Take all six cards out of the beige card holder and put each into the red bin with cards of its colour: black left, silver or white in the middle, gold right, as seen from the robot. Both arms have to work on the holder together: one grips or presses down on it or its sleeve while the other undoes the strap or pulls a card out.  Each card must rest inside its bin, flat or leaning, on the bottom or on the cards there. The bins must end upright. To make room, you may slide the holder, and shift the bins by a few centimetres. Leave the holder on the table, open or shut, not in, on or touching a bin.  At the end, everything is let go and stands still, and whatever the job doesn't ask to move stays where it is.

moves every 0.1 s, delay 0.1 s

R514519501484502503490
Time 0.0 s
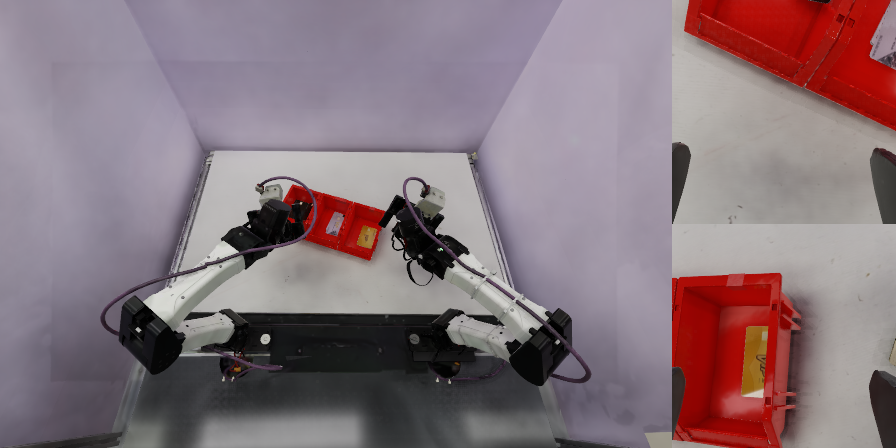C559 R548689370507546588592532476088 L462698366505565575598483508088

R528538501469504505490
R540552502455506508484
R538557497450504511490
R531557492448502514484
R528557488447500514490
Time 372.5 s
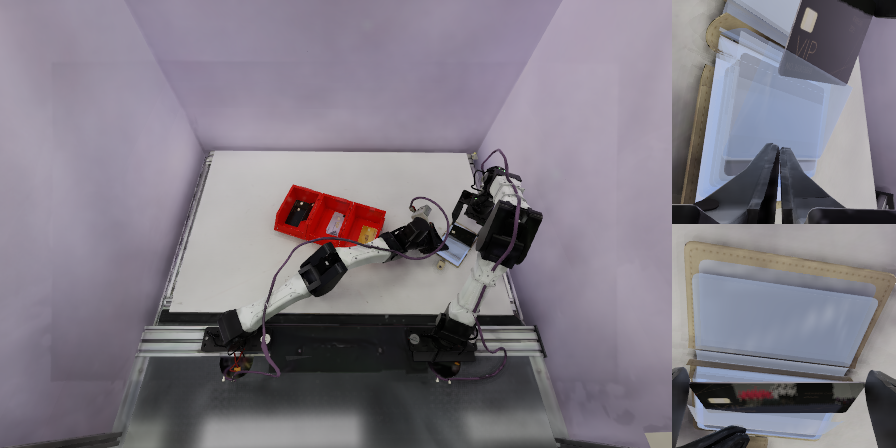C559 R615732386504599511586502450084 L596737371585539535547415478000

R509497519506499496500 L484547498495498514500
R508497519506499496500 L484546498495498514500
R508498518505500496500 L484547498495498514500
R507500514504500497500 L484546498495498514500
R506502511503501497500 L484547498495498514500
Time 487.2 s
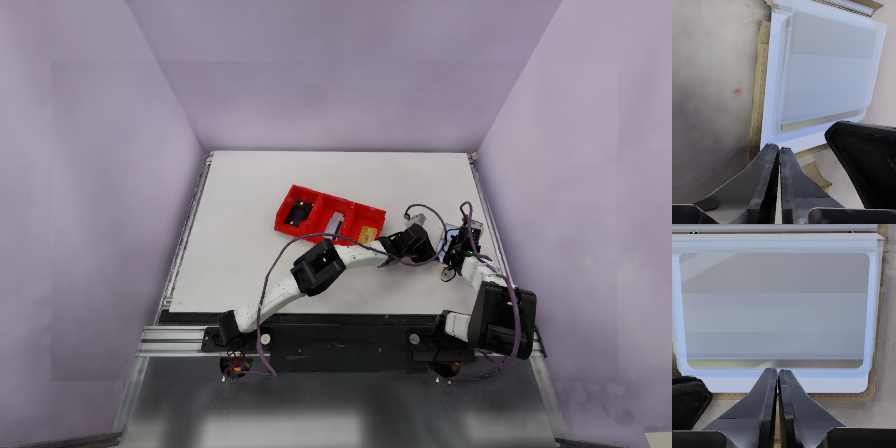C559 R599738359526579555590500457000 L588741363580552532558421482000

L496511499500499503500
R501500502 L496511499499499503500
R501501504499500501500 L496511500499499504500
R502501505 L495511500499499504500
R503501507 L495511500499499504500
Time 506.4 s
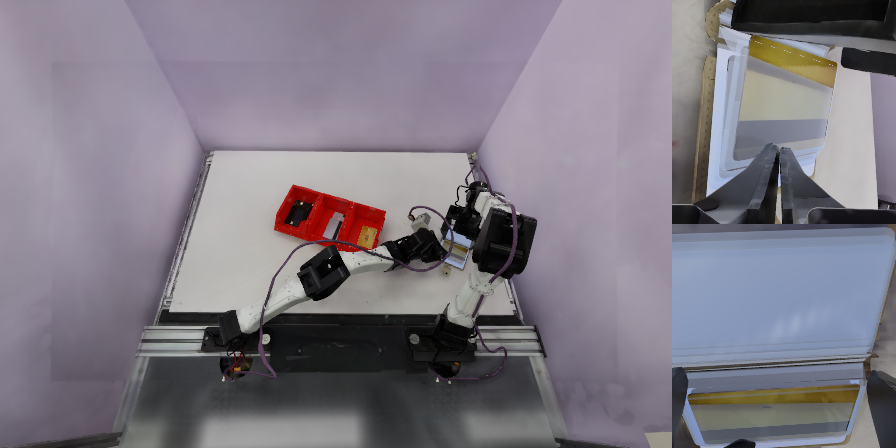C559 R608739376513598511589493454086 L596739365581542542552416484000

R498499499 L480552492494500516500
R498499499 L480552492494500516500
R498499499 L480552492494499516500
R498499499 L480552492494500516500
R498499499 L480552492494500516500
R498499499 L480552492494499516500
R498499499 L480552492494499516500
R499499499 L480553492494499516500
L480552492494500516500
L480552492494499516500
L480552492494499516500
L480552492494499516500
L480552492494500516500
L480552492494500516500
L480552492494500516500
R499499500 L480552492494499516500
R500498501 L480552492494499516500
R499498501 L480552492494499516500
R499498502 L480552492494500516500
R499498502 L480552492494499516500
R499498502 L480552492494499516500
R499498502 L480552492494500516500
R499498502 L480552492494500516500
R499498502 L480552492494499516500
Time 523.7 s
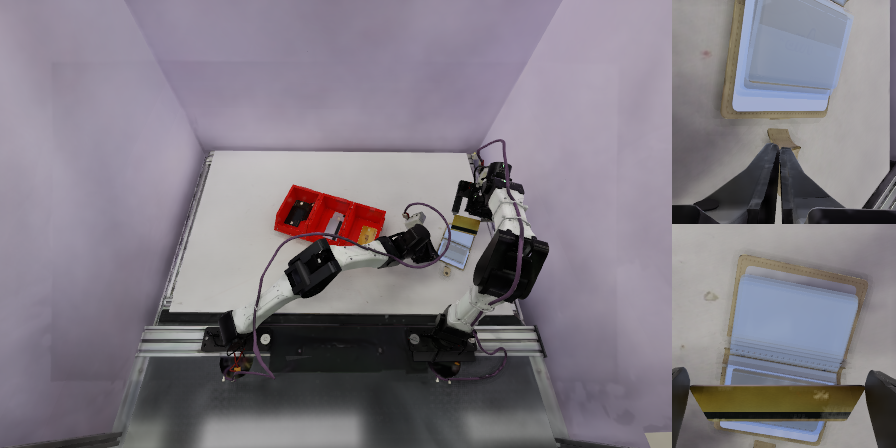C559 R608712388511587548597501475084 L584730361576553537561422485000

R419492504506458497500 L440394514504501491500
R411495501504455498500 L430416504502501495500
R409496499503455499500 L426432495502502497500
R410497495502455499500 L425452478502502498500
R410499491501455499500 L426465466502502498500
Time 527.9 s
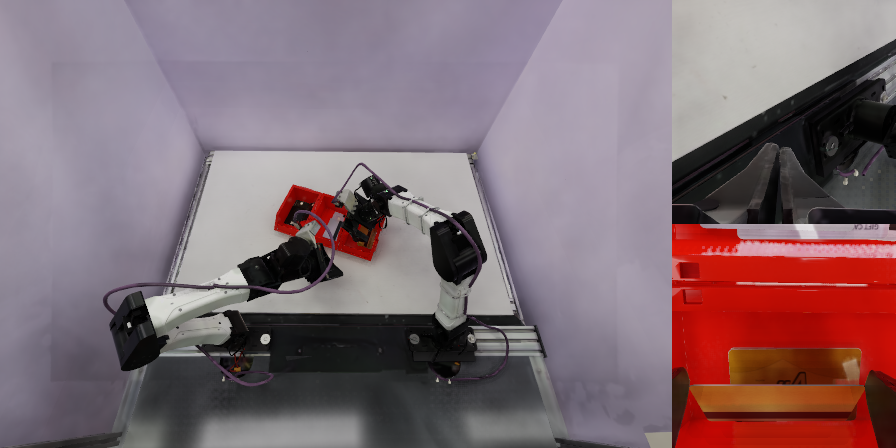C559 R518728382451586517533500595086 L503701332572555543565426486000

R499514504
R499512503
R499506503
R499500503
R499497503
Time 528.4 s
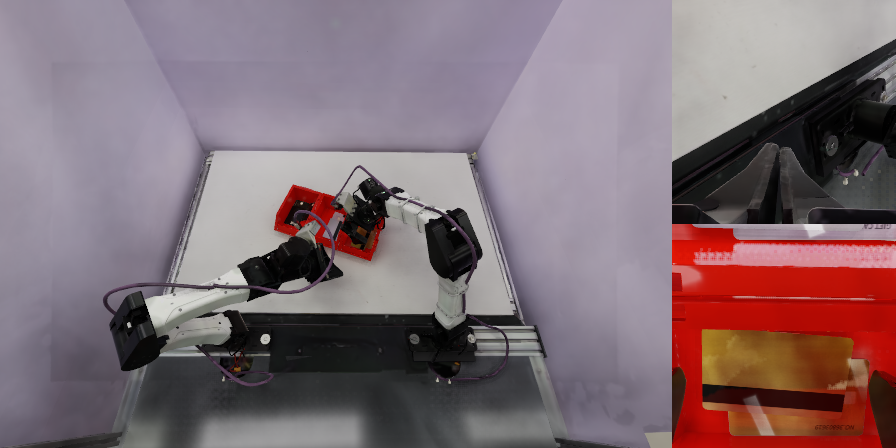C559 R518732382452587515533502595088 L503701332572555543565426486000

R499476503
R499455502
R504434501500501500500
R511423497499503499500
R545435491497521497483
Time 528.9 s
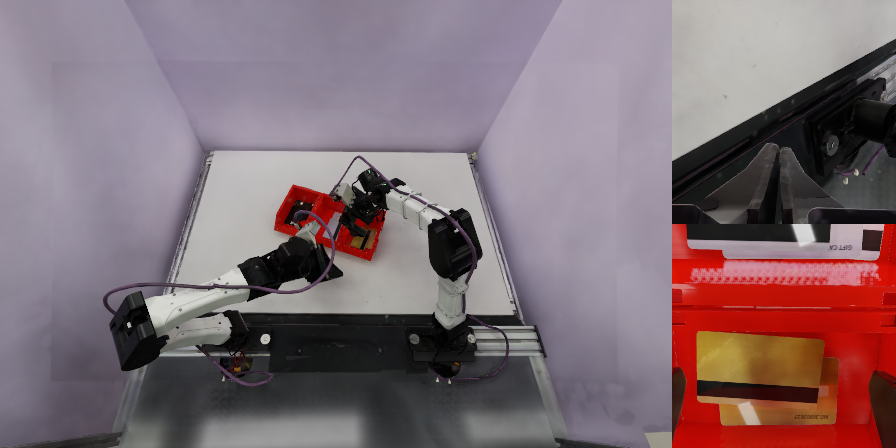C559 R516722386451586517533499595088 L503701332572555542565426486000

R576450488494538495483
R601472481492554494471
R609489477491562494482
R603505469492564495471 L522502515500501499500
R596511466495565497482 L544503530500503498500
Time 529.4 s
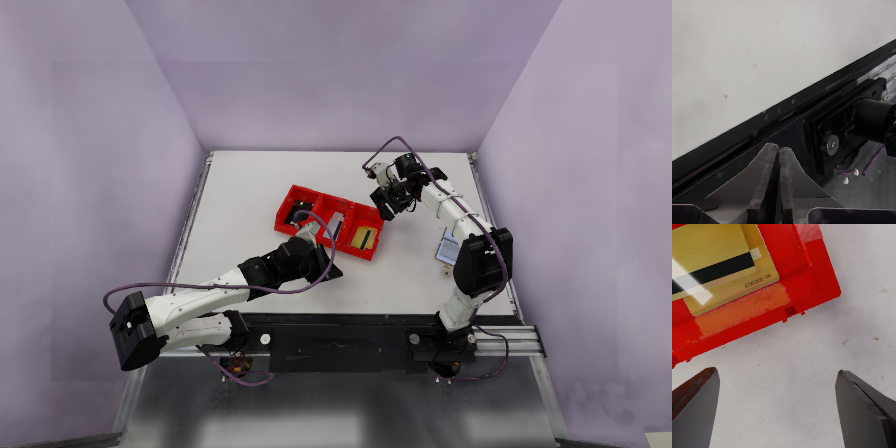C559 R545707385467587536573500568053 L503701332572555542566426486000

R589515464499565498472 L564504543500504497500
R585514466504566499483 L572502551501505495500
R580516465508566499475 L571499549502505493500
R576519463510566499485 L573487550505506490500
R565527467509554498483 L574488550505506490500
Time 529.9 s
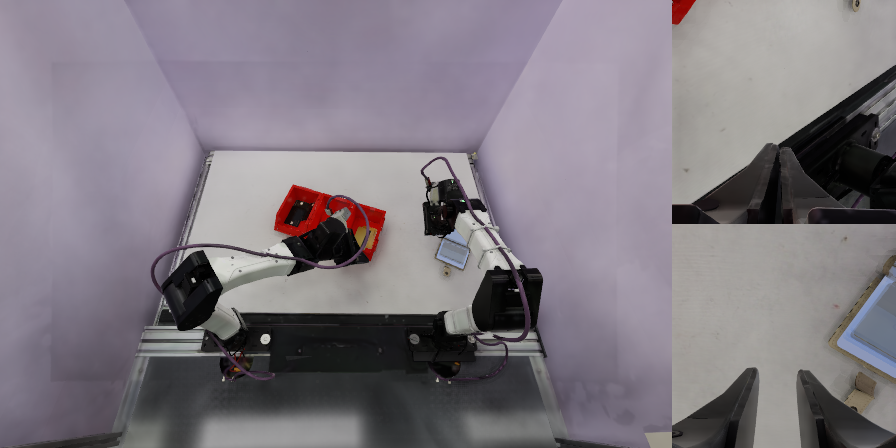C559 R578714369500589545600500499012 L526706347572558537566426488000

R556533473508542498494 L572496549504507492500
R545539483507526498500 L567504544503506494500
R537544488505515498500 L565508539502507495500
R525536496506507497500 L561514527502505497500
R515528503506502497500 L559519518501505500500
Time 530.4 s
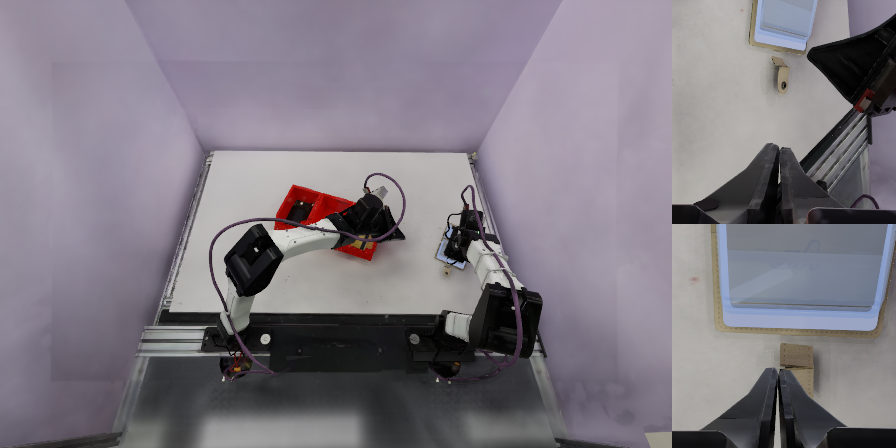C559 R596730357520588543590500456000 L554705366580550534557420483000

R506516507505499497500 L554530502500503503500
R503508507504499498500 L554538491499502505500
R503502505503500498500 L552546481498501506500
R502502501 L551548481498500506500
R501503498 L541548487498498506500
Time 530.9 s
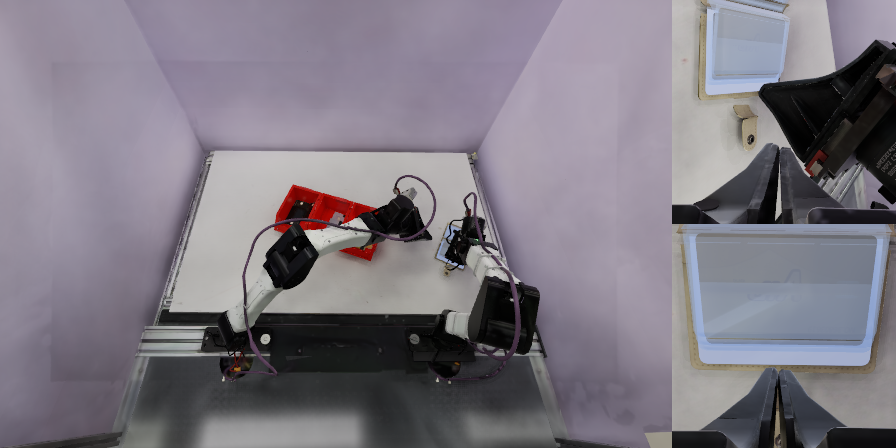C559 R599734360522585547590502456000 L577714366582550529556420480000

R501504496 L532546494499497505500
R501504496 L518543499499496505500
R501503496 L510540502500496504500
R502501498 L506539503500496503500
R502500499 L506536503501497502500
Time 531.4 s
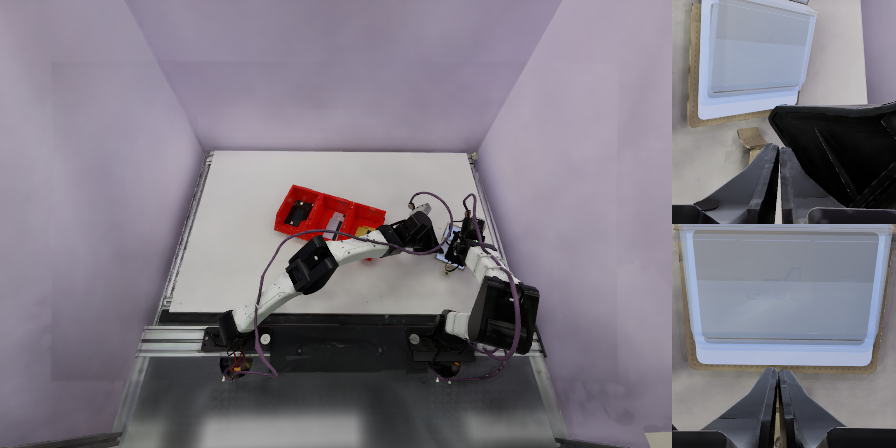C559 R599735359522586547590501456000 L587729363580554528559422481000

R502499500 L507526502
L506515501502498499500
L506505501503498498500
L506499502503498497500
L505500502503499498500
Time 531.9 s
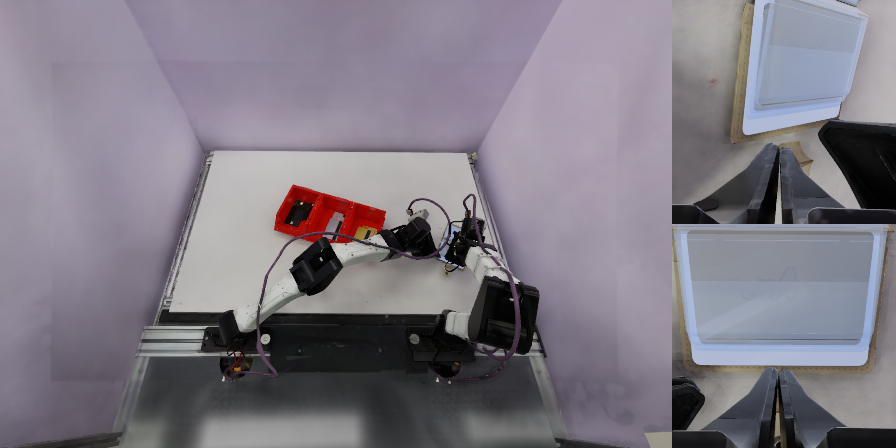C559 R599736359523585547589501455000 L588736363578556528562423483000

L504501501502499498500
L503503501
L502504500
L501506500
L499507500
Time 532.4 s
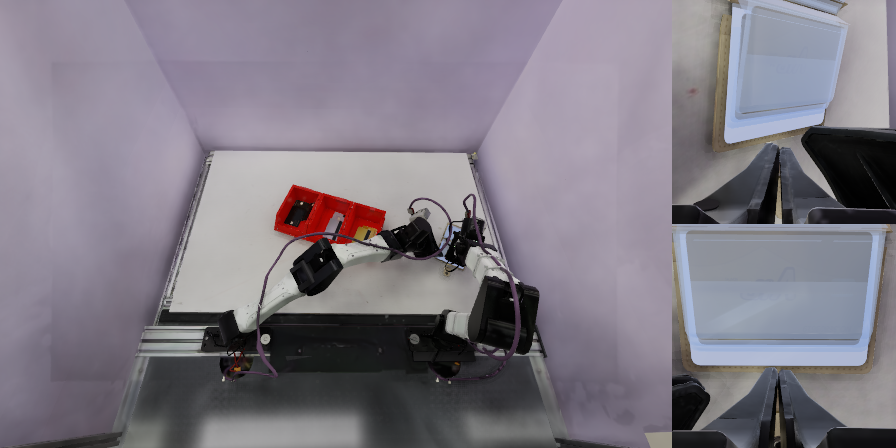C559 R599736359523585547589500455000 L589735363579553530559422481000

L498507500
L498504500
hold
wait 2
R500501501504500498500 L499503501
R501503502508500496500 L500507503
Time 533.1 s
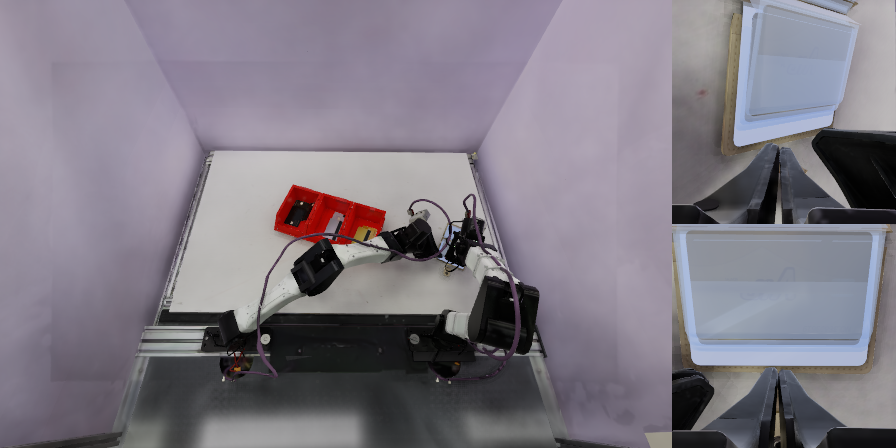C559 R599736359523585547589500455000 L589736363579553530560422482000

R501505503511500494500 L500510503
R502503506514499493500 L500513503
R502501510513499494500 L501511502
R503498512511499495500 L501507502
R503496513508499496500 L501503502
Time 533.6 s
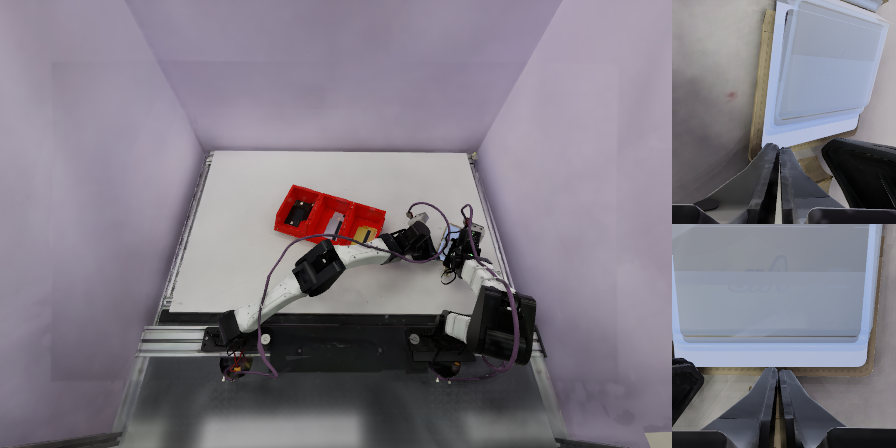C559 R599739357527579554589500455000 L589741363578555530561423482000

R502497511506499498500 L500505502
R500500508503499499500 L499509501
R499503505 L497514500
R499504503 L496515500
R498504502 L496513500
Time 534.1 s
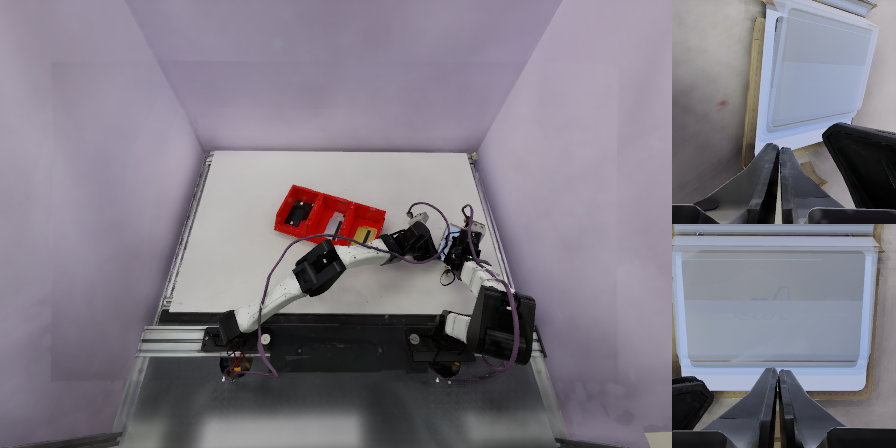C559 R601738360529575559589501455000 L590741363579553530559422481000

R498503501 L497511500
R498503501 L496511499
R498503501 L496511499
R498503501 L496511500
R498503500 L496510499
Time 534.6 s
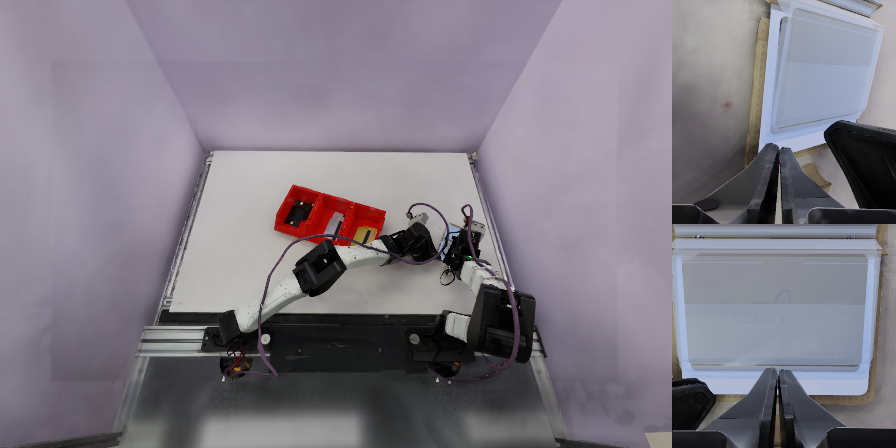C559 R600738360529575559589501455000 L590741363580552531558421481000

L497510498499500503500
L497510498499500503500
L497510498499500503500
L496510499499500503500
L496509499499500503500
L497509499
L497509498
L497509498
L497509499
L496509499
L497508499
L497508499
L497508499
R501500501 L497508499
R501501502 L497508499
R502501504 L497508499
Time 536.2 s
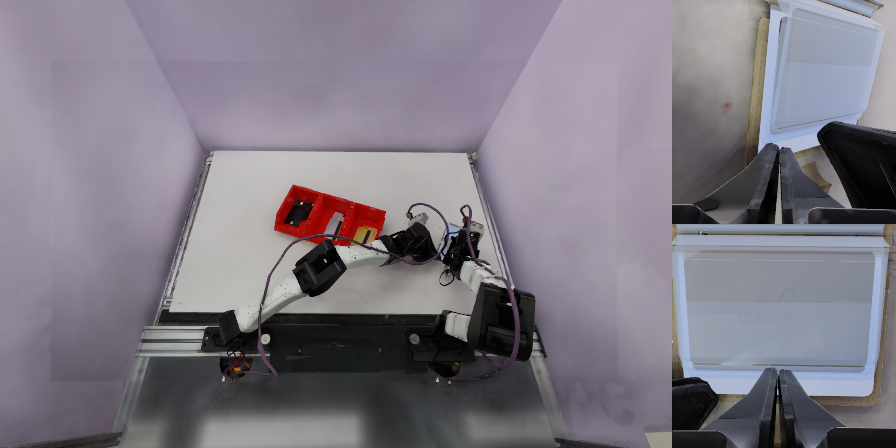C559 R600739360529576559590501456000 L590741363580552531558421481000

R503500506499500500500 L497508499
R504499508 L497508498
R505499510 L497508499
R505498510 L496509499
R505498510 L496508499
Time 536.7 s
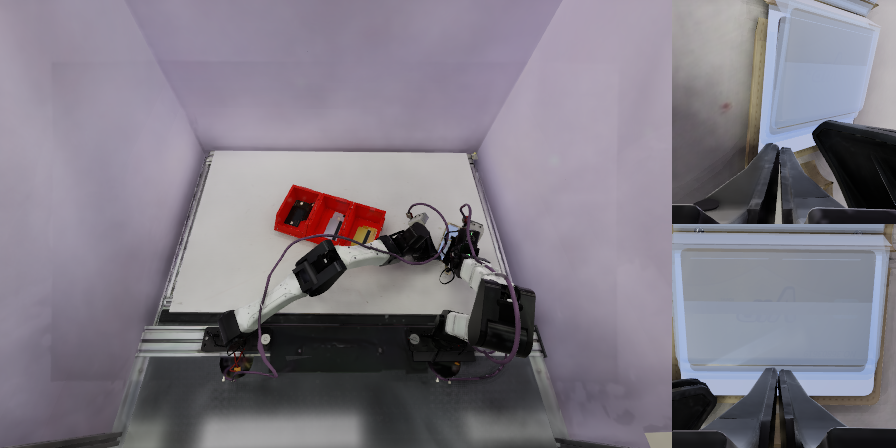C559 R600740360528577557590500456000 L590741363580551531558421481000

R505498509 L496509499499500503500
R505498509 L496508499499500503500
R505498509 L496508499499500503500
R505498509 L497508498
R504498509 L498507498
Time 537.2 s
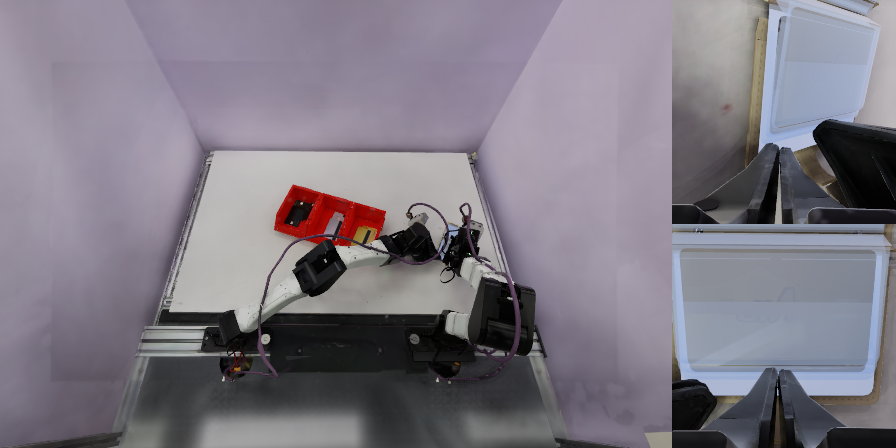C559 R600740361528578556590499456000 L590741364580551531558421481000

R504498509 L497507499
R505498509 L497507499
R504498507 L497507499
R503498506 L497507499
R502498504503501500500 L497507499
R502498503504501500500 L497507499
R501498502504501499500 L497507499
R500498500504501499500 L497507499
R500498500503501499500 L497506499
R500498500 L497507499
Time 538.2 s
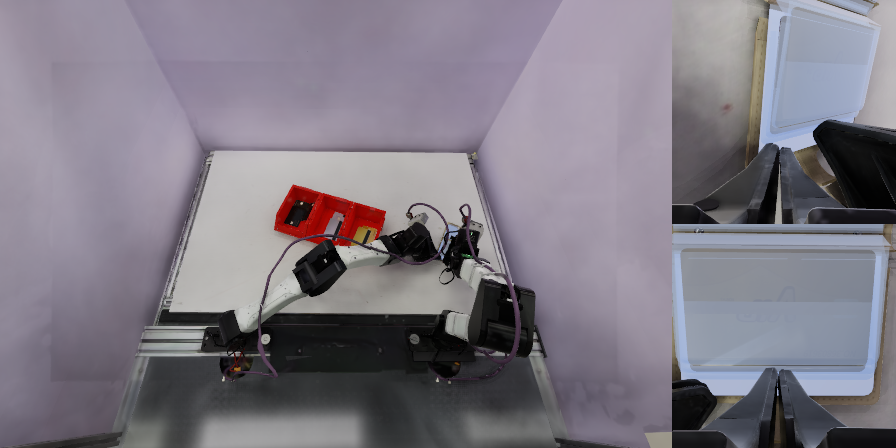C559 R600740360529576558590499456000 L590741364580551531558421481000

R501498500 L497506499
R501498500 L497507499
R501498500 L497506499
R501498501 L497506499
R501498501 L497506499
L497506499
L497506499
L497506499
L497506499
R501498501 L497506499
R501498502 L497506499
R502499503 L497506499
R503499505 L497506499
R504499506 L497506499
R504499508499500501500 L497506499
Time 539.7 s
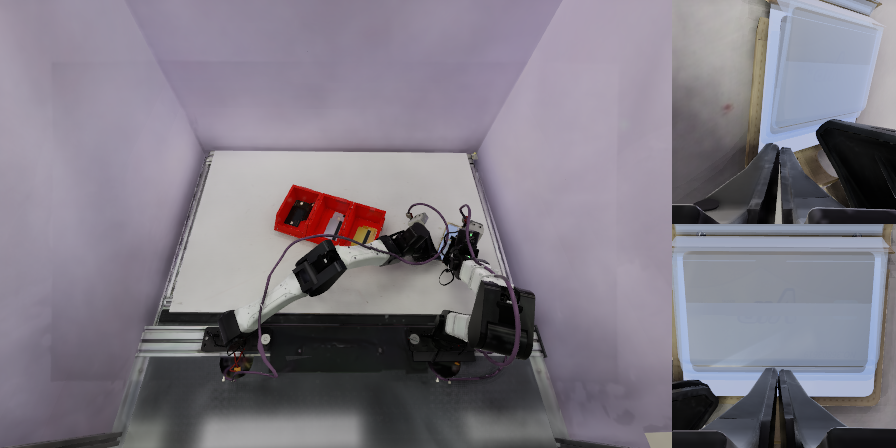C559 R600739361529575559590500456000 L590741364580551531558421481000

R503499507 L497506499
R503499507 L497506499
R503499507 L497506499
R503499507 L497506499
R503499507 L497506499
R503499507 L497506499
R503499507 L497506499
R503499507 L497506499
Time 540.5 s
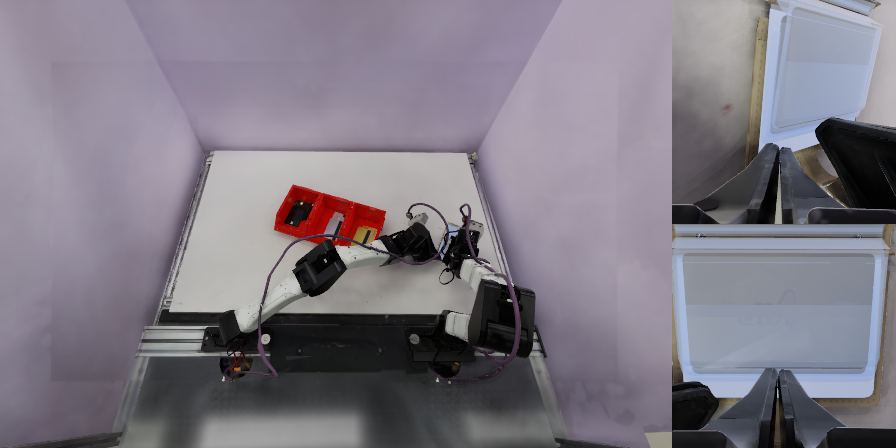C559 R600739361529576558590500456000 L590741364580551531558421481000

R503499507 L497506499
R503499507 L497506499
R502499507 L497506499
R502499506 L497506499
R502499506 L497506499
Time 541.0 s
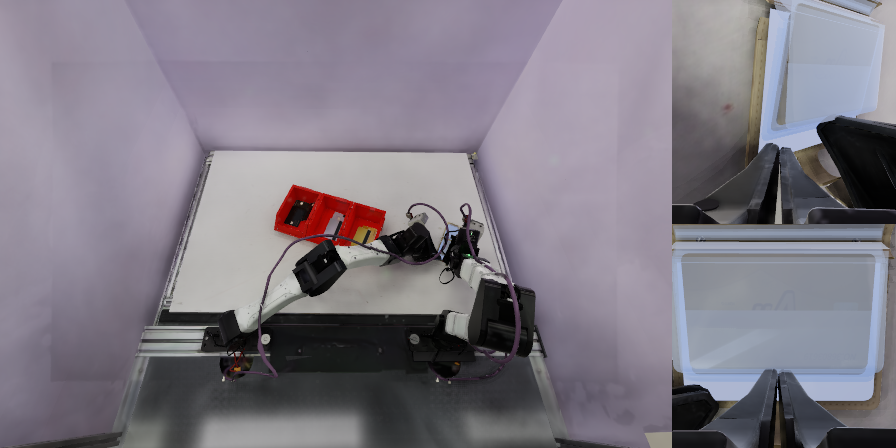C559 R601739361529576558590500456000 L590741364580551531558421481000

R501499505 L497506499
R500500503 L497506499
R500500502 L498506499
L498506499
L497506499
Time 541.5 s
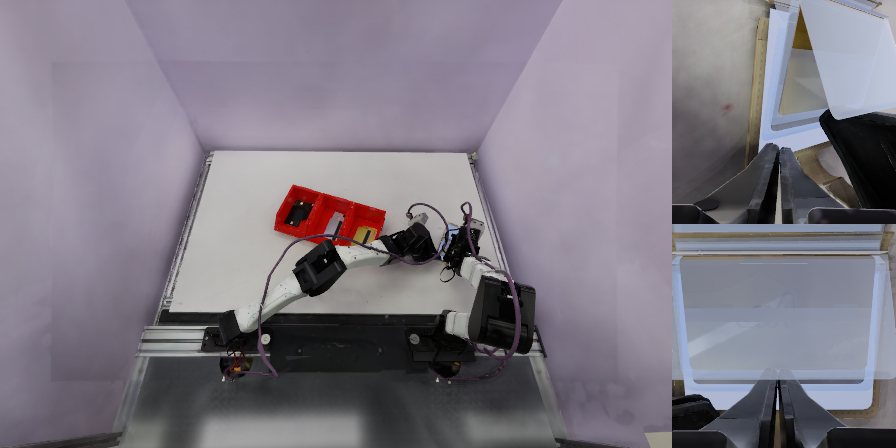C559 R601739362529576558589500455000 L590741364580551531558421481000

L497506499
L497506499
L497506499
L497506499
L497506499
